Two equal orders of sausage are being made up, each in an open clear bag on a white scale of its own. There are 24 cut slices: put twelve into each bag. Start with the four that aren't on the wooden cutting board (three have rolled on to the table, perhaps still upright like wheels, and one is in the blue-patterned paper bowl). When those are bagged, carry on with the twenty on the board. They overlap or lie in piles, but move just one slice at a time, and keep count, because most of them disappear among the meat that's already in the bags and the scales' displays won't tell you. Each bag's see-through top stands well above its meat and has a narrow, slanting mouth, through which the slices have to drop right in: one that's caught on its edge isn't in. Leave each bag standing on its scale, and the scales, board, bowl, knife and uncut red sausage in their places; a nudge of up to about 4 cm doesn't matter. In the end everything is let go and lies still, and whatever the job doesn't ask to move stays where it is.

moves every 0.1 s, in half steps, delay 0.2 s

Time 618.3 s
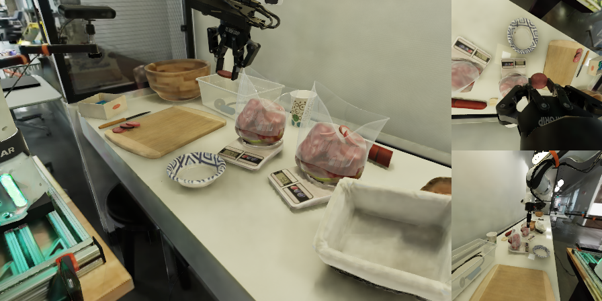C528 R498547431480596518421474555046e410431380

R631524550493494505490
R611550546493494505490
R571580535495496506490
R538594522495496506490
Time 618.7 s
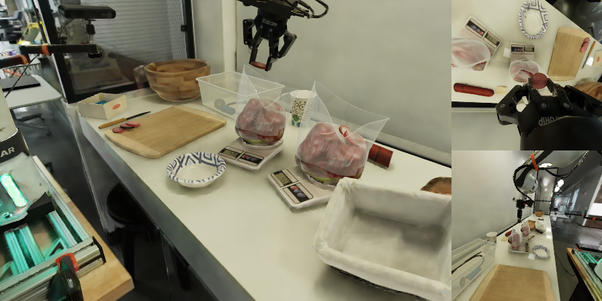C528 R521545439480596517420474554046e425442394

R499602513496496505490
R477598509
R474570508
R475544506
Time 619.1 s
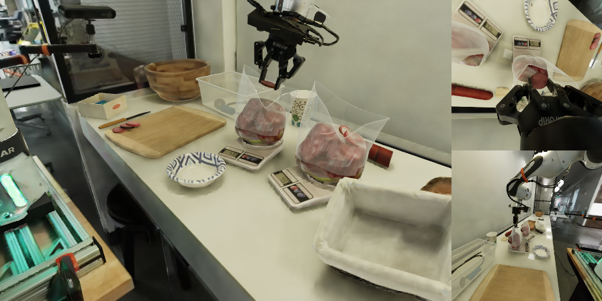C528 R526560443477596515420473554046e434452401

R486510500
R492486496
R497480495502500499514
R497480495502500499512
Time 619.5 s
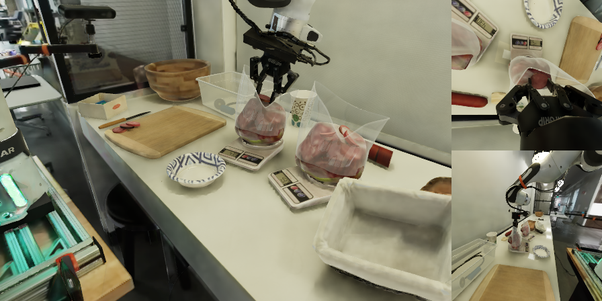C528 R524568445476596514420472553046e435454403

R495482493500500500512
R495484493500500500505
R495484493
R495486493
